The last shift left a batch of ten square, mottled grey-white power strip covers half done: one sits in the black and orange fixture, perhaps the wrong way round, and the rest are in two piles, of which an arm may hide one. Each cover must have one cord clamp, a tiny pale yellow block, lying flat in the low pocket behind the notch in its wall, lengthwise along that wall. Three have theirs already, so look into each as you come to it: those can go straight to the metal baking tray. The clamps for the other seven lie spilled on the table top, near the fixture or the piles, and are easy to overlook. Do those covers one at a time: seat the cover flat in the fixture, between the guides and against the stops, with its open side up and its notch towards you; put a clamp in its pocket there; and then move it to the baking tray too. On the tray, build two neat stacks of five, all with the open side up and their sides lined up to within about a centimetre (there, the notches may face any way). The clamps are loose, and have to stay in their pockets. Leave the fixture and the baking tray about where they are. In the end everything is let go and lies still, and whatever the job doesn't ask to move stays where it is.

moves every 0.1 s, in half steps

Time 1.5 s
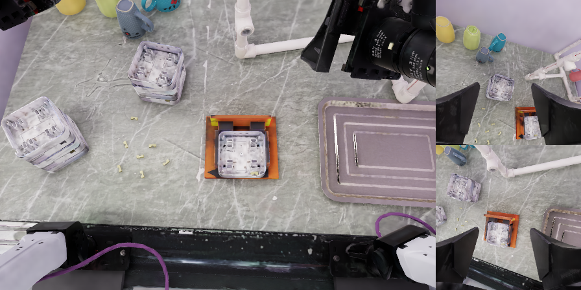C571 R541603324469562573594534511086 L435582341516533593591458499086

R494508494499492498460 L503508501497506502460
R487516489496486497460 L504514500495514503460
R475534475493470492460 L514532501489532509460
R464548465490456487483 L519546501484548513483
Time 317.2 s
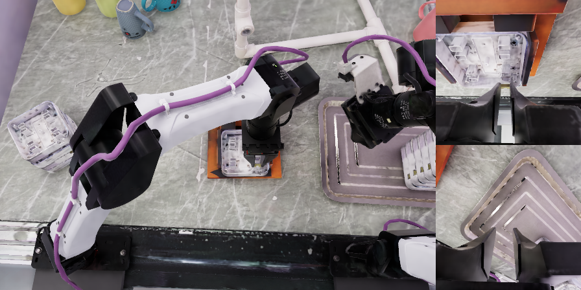C571 R569652310476591533578499562030 L518665299501600496600499501016

L503528489
L500530488
L498530488497498506500
L496530489497498506500
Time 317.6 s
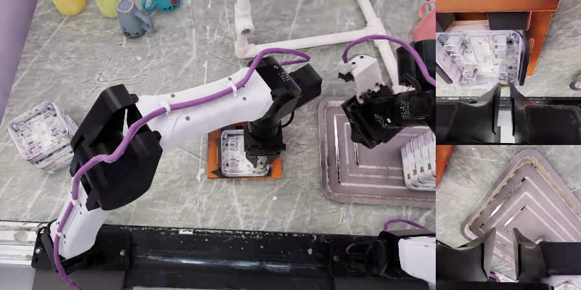C571 R569652310476591533578499562030 L519665299502600496600498502016

L494530490497498506500
L494530490497498506500
L494528490497500506500
L492528490497500506500
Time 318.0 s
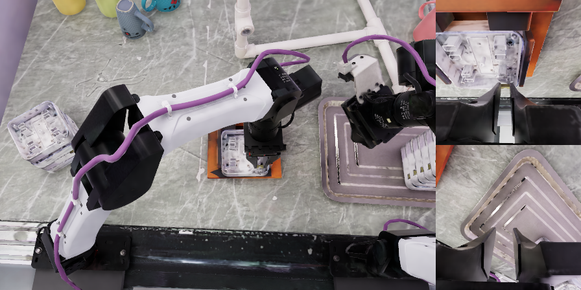C571 R569652310476591533578499562030 L519666298501600496600499502016

L492526490497500506500
L494518494
L499506498
hold
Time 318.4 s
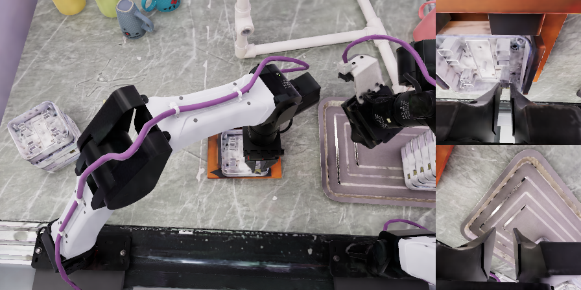C571 R569652310476591533578499562030 L518669297499600494600501502016

hold
hold
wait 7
L501496502501500497514
L501498502501500497505
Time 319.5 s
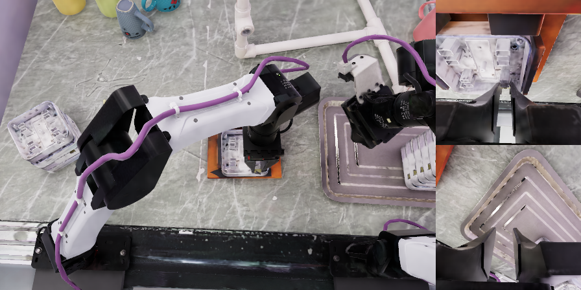C571 R569652310476591533578499562030 L518669297499600495600501502022

hold
L500498500500500500494
hold
L498496501
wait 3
L498494505
L499492510
L499482514
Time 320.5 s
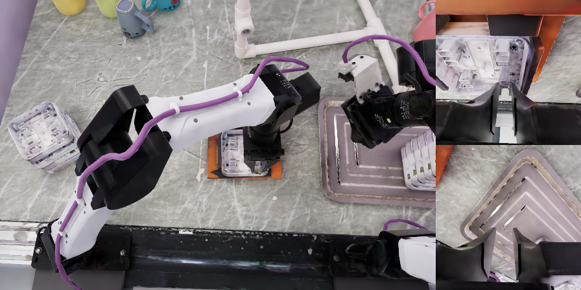C571 R569652310476591533578499562030 L519669297499600495600501502020

L500472516
L495454519
L487444521
L455440518502508503500
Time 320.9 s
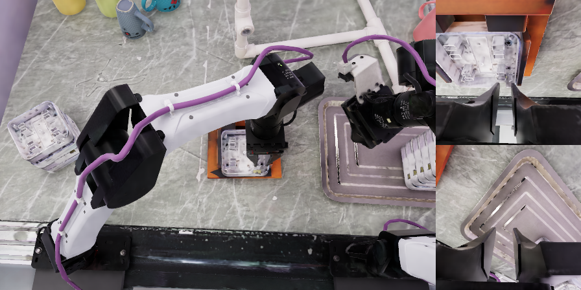C571 R569652310476591533578499562030 L520664300501600496600499502020

L431434516504514503500
R484500495500494500500 L386434509511526503500
R466500492500486500500 L354432506514536501500
R429500480499470498500 L332438507521546500500
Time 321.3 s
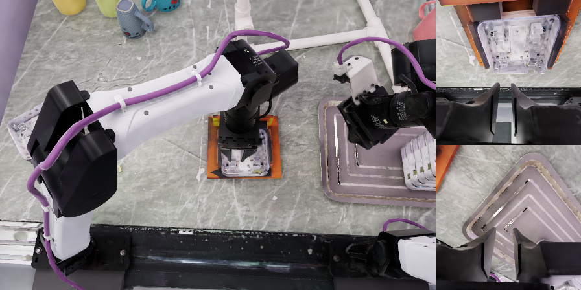C571 R566652310474591531575499566030 L503655299498600498600501493020

R403500469499460498500 L330448515525552495500
R370502456497448499500 L330458519528556493500
R352502448496442497500 L331464521527558492500
R340508447496436497500 L332464523527560492500
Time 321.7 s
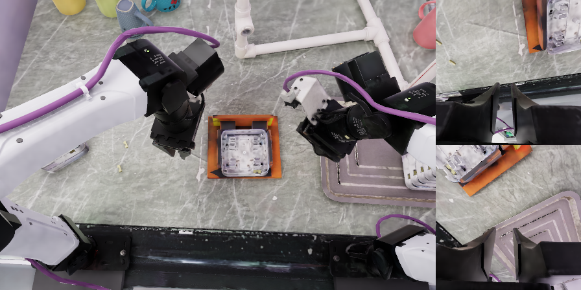C571 R545652301466592520550499587030 L475647299503600509596500472020

R336514452495436496500 L332464523527562492500
R338516464499440498500 L331466517526566493500
R341518470502442499500 L332470511521568493500
R367520478504452503500 L334482506518572492500
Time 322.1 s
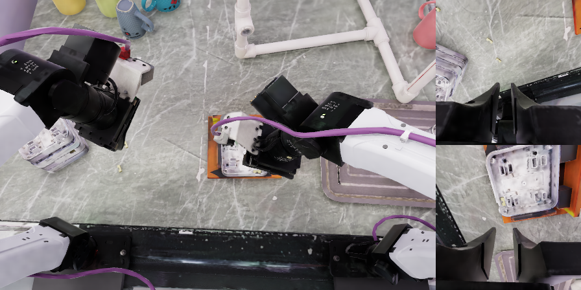C571 R521657293465594504516502599030 L445640302510597522589502454020

R387520485504460503500 L334492499514576492500
R427518497505474504500 L347512492510578490500
R449512503503482505500 L363522492509580488500
R470504508503490505500 L400532494507576484500
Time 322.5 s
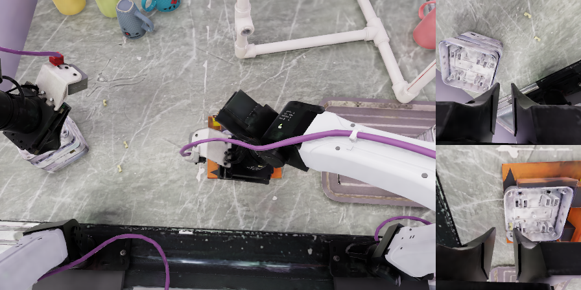C571 R511660291465594500503501600030 L417639301516596525578504437020

R476498506502494503500 L430536498507568484500
R480496505500494504500 L472532504507554484500
R481496504500496504500 L498526508508540486500
R482498505 L513518507507526487500
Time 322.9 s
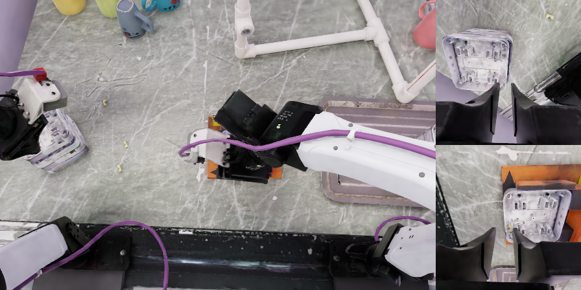C571 R510660291465594501502500600030 L409643300523595522562503422020

R484498504 L516514505502516487500
R486498503 L514512504500510488500
R489498501 L514510504500506488500
R493498499 L514510504500504488500
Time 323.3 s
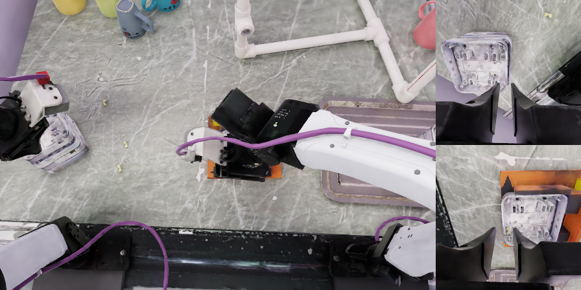C571 R509660292463593501501500600030 L409644300524594522559504419020

R496498497 L513510502499502487500
L510508501499502489500
L507506501498500492500
L505502502
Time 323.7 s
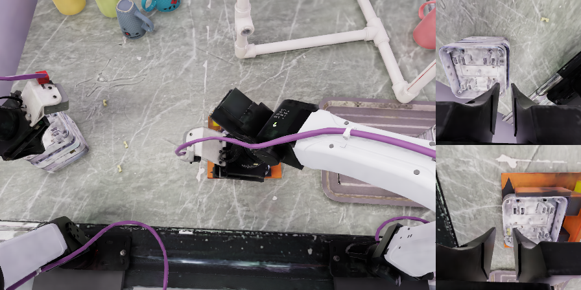C571 R508660291463593500501500600030 L410645301529593522558501419020

hold
hold
hold
hold
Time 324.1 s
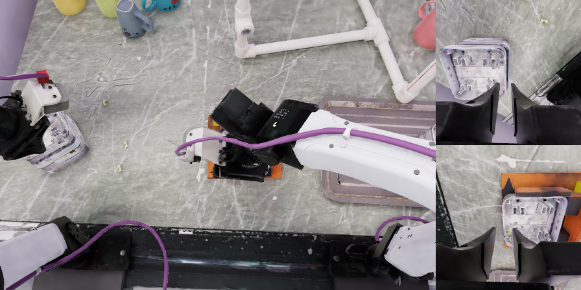C571 R508660291463593500501500600030 L410645301530593522558501419020

R502504499 L499502498501500502510
R503506498 L499506498501500502510
R505514502 L497514499501502502508
R508524502 L495518503
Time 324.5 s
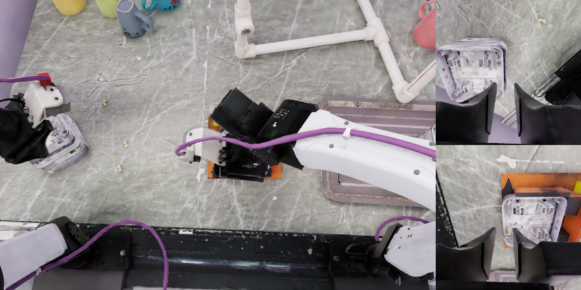C571 R508660292462593500501500600030 L411646300530593520558499419030

R510534501 L492526507
R515546498499498498500 L491532509
R519554494 L491532509
R521554493 L490528510
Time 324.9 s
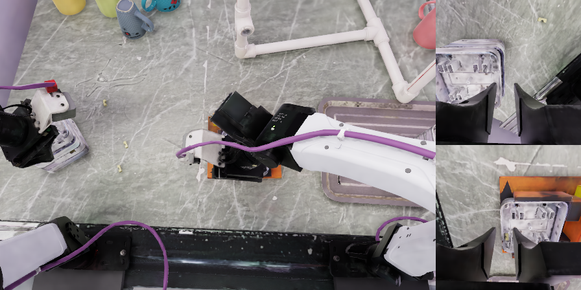C571 R507663292461592501500499600030 L411651299531593519558498418030

R518544495 L489520513505500504500
R517536497 L491516512505500504500
R517530497 L490508510
R518526495 L490504508
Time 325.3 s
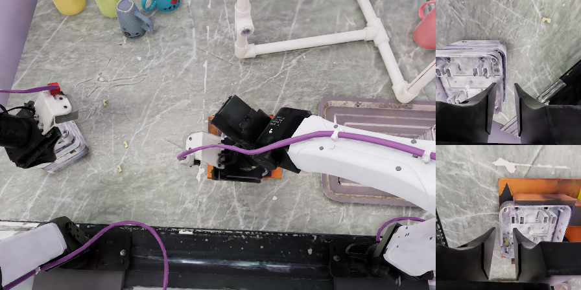C571 R507666292461592501499498600030 L411653300531593520557499418030

R521526493 L492500507
R522524490495502496500 L492500507
R523524492495502496500 L494500506
R525524491495502496500 L493500504
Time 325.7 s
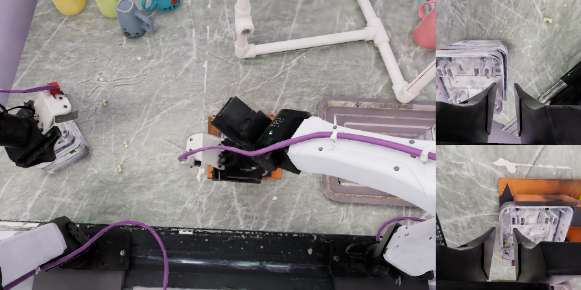C571 R507667292461592501499499600030 L411653301530593521557499418030

R520518491497502495500 L493500504
R510510497 L495500503
L496500500
hold
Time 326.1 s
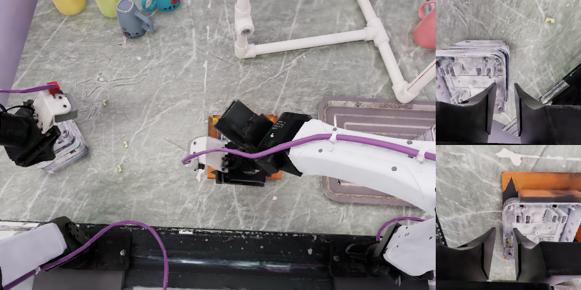C571 R509669291462593500499500600030 L410653301530593521557500418030

hold
hold
hold
R503500501499500498470 L499500498498500501470
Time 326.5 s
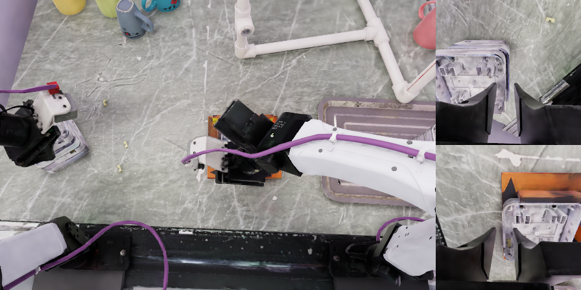C571 R509669291462592500499500600025 L410653301530593521557501418025

R503500501499500498470 L499502498498500501470
R503500501499500498482 L499500498500500500481
hold
R502500499
R498498497
R494492494500500496499
R492486493502500495499 L502496499
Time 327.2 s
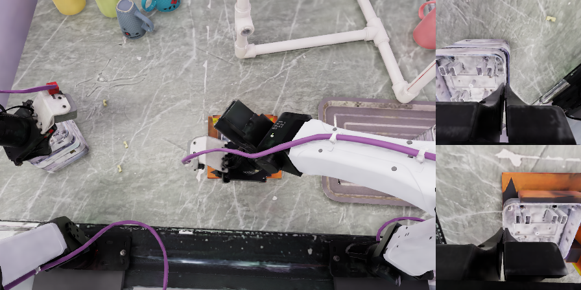C571 R509669291462592499499500600002 L410653301529593522557501418003

R493474495501502493499 L502490499
R492464493501502493499 L502482499
R492450493502502495499 L503468501
R492438493 L505454502500502500499
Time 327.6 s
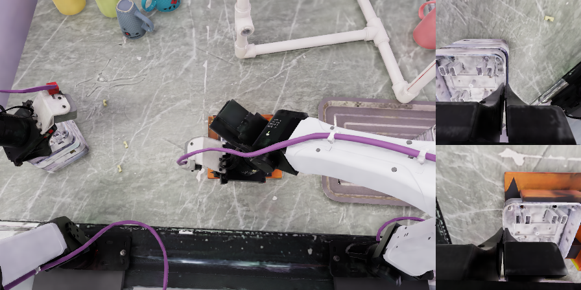C571 R509666290466594499499501600002 L410652301530593521557500418003

R493428495503506501499 L528440501501506502499
R496420497504508503499 L550436500502510503499
R514416504505520504499 L594440489501516502499
R531418510506534506499 L625442483501518502499
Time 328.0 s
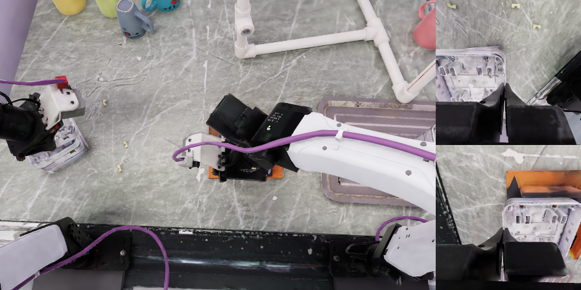C571 R510660289467594499502502600002 L419646301530594519550502413003

R560430517504556507499 L652454477498518501499
R583444522503574505499 L664466475498516501499
R604466522503588505499 L669486474497512502499
R615484518501596502499 L671500478498508501499
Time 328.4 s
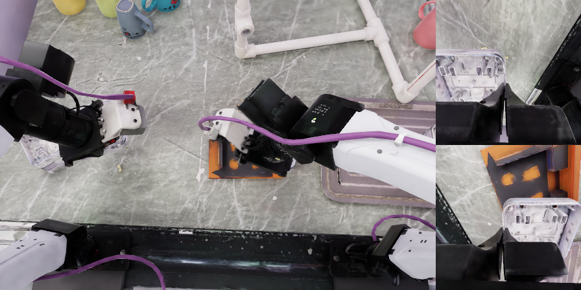C571 R522654293466593512534500594002 L446642295531595509529500404003

R615494518501600502499 L671510490503504501499
R612496524502602503499 L674518497504502500499
R613504526505602504499 L680520503506504499499
R613512526505602504499 L688512509511506496499
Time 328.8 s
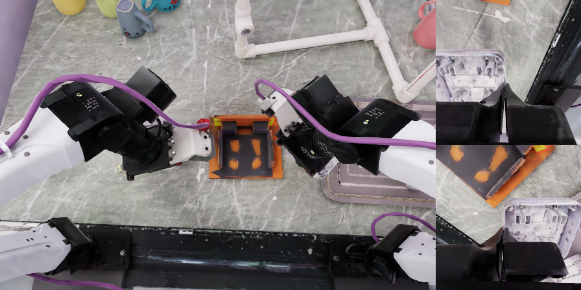C571 R540655295476594525574501567002 L470648288526597500516496401003

R611518527506602503499 L698504513514508492499
R608520534509602504499 L701502512515510489499
R598524537512596505499 L681504509512510489499
R591526536514588504499 L660506507511510487499
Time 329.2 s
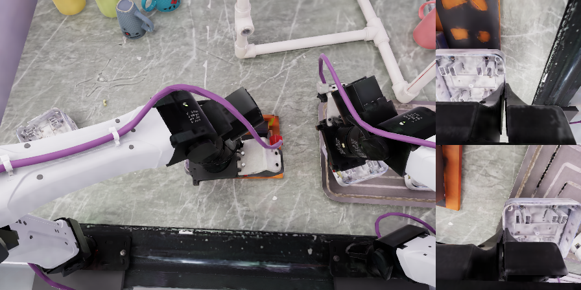C571 R557661298491595531597501524002 L497653287524597499504498400003

R569524533515570503499 L619508507509504488499
R552522531516556500499 L588510506509502488499
R528514530516536500499 L558508509508498489499
R515508526514522501499 L543506511508498489499
